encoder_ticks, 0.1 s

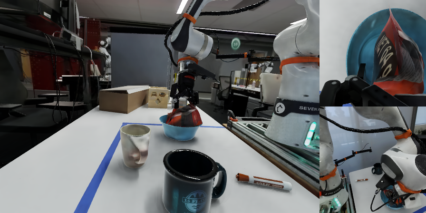R joints -5 7 -32 -149 40 135 -10, 334 -166 102, 8 45 -89, 86 42 28, 89. Camera 500 466 258, -9 -97 -22, -100 8 6
1993,2131,1684,355,2505,3580,1929,89

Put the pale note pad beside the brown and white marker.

1968,2054,1636,400,2379,3491,2021,89
